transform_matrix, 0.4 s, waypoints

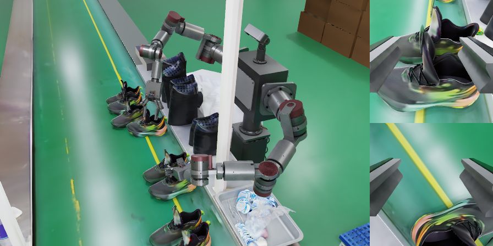R 496 -161 211, 26 25 -93, 80 -60 6, 59. L 492 247 196, -1 -87 -50, -100 -2 6, 59. Camera 874 1405 1267, -29 -77 -56, -94 35 0
right matrix: 0.547 0.795 0.263 0.496 0.758 -0.603 0.248 -0.161 0.356 0.064 -0.932 0.211; gripper: 0.059
left matrix: 0.068 -0.998 -0.012 0.492 -0.495 -0.023 -0.869 0.247 0.866 0.064 -0.495 0.196; gripper: 0.059

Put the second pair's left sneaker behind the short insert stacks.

right matrix: 0.659 0.730 0.181 0.453 0.717 -0.683 0.140 -0.322 0.226 0.038 -0.973 0.208; gripper: 0.060
left matrix: 0.067 -0.998 -0.012 0.492 -0.495 -0.023 -0.869 0.247 0.866 0.064 -0.495 0.196; gripper: 0.060
